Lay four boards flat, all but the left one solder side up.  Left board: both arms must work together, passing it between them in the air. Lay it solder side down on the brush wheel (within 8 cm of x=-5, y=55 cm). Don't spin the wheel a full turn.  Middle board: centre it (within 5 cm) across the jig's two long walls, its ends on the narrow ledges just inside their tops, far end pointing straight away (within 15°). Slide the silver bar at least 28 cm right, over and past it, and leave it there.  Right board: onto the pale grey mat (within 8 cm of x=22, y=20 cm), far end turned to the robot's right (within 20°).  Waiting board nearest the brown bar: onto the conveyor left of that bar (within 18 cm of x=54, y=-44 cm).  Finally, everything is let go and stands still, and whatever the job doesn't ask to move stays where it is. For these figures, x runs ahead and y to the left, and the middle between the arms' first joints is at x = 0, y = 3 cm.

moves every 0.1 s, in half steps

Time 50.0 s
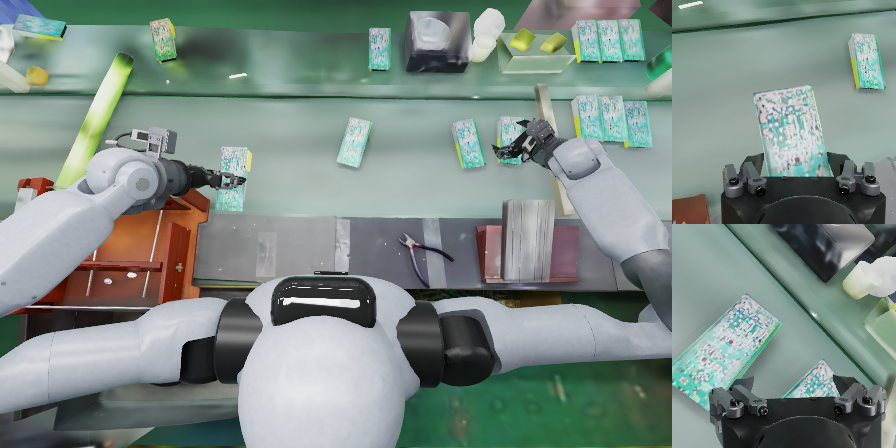C575 R626719378494574567564451559089e635629244 L434689331529589536593482468071e375590227

R482494494500468482500 L445482485498496502490e558436462
R484494494500468482500 L443484482496496504490
R486494495502468480500 L447482483
R489496493502468480500 L449482483498498500490e547460472
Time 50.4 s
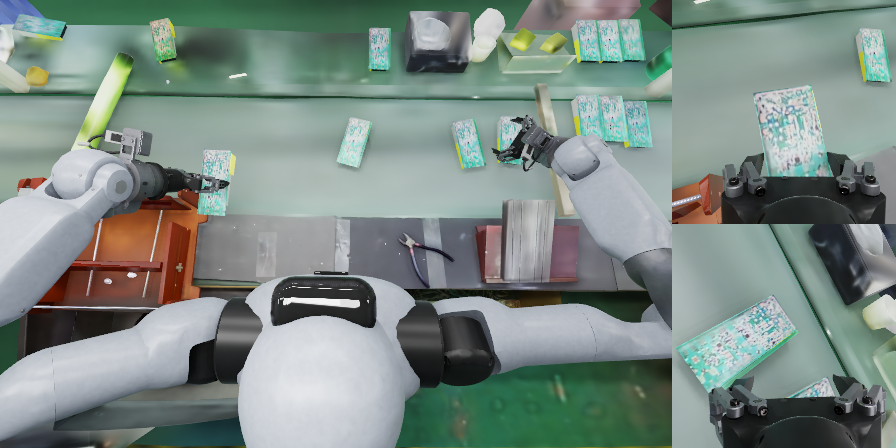C575 R623718377489574566543444571089e635627244 L426686328528590534593483469071e383582220

R485498490500466482500 L448484481496496502490e550460479
R485498490500466480500 L443486482496496504490
R489496493500468480500 L448488481
R487498491500468482500 L445488483498496500490e541472488
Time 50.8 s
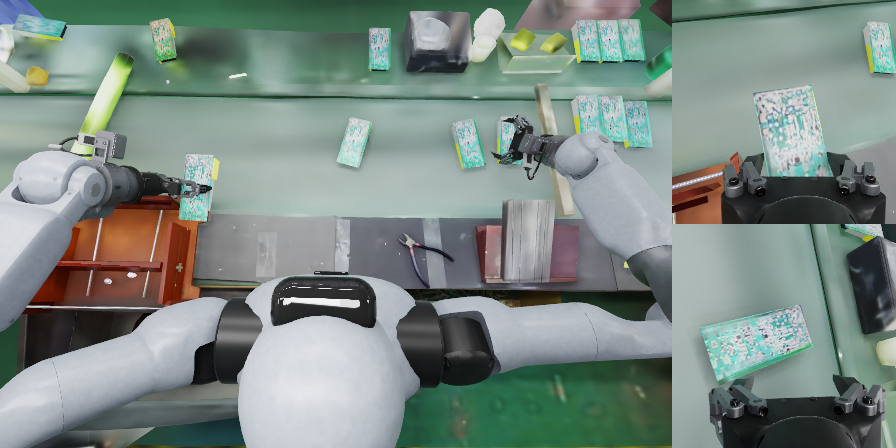C575 R619717375482577562513439579089e634625245 L416682323528590532594482470071e390577215

R489498491500468482500 L446490479e551462497
R489502491500468482500 L442496478496496504490
R489500491500466480500 L446498477496496502490
R491502491500466482500 L448496479496498502490e535474508
